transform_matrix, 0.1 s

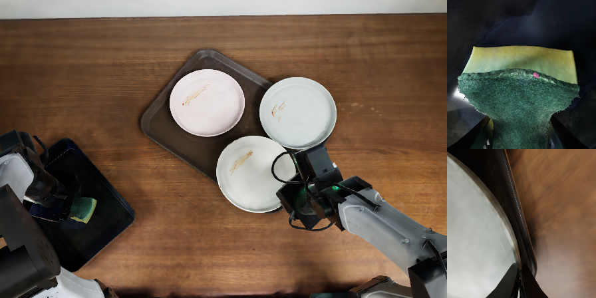R 228 -116 34, 18 30 -94, -74 -59 -32, 3. L 232 359 25, -4 -11 -99, 97 -26 -1, 39. Camera 17 33 921, 36 -2 -93, -2 -100 1
right matrix: 0.654 -0.736 0.175 0.228 -0.748 -0.594 0.295 -0.116 -0.113 -0.324 -0.939 0.034; gripper: 0.003
left matrix: 0.252 0.967 -0.043 0.232 0.960 -0.255 -0.114 0.359 -0.121 -0.012 -0.993 0.025; gripper: 0.039

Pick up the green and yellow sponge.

right matrix: 0.658 -0.733 0.172 0.232 -0.744 -0.599 0.296 -0.112 -0.114 -0.323 -0.940 0.033; gripper: 0.000
left gripper: 0.000
